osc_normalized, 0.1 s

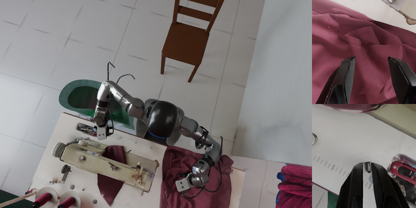R 159 -299 12, 46 24 -85, 46 -89 -1, 10. L 269 193 113, 29 -43 -86, -82 -57 1, 40. Camera 146 16 1201, -22 -7 -97, -30 95 0

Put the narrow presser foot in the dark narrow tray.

[0.008, 0.003, 0.006, -0.001, -0.009, 0.001, 1.00, 0.000, 0.000, 0.000, 0.000, 0.000, 0.000, 0.01]
